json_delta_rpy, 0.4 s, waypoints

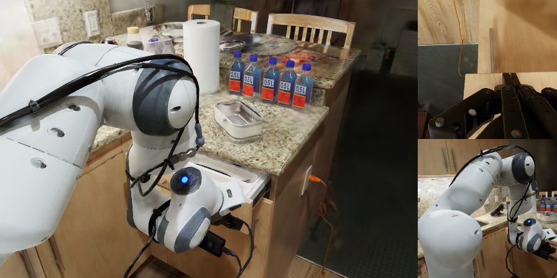R 639 -13 -131, 57 -5 -82, 10 100 1, 0. Camera -47 -314 592, 76 41 -51, 47 -88 0

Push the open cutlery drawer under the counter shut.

{"arm": {"position": {"x": 85.6, "y": -10.7, "z": 1.8}, "rotation": {"roll": -1.4, "pitch": -6.5, "yaw": 1.2}}}
